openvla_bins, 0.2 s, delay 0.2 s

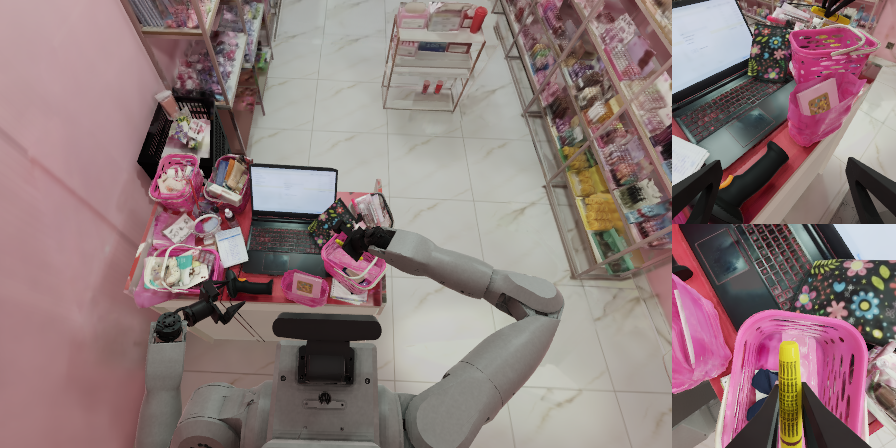R 34 79 1209, -45 14 88, 54 -74 40, 16. L -328 222 1098, 67 -31 67, 65 67 -35, 89. Camera 1318, 2 -48 -88

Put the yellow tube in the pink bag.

109 141 125 118 126 121 0 128 128 128 128 128 128 253
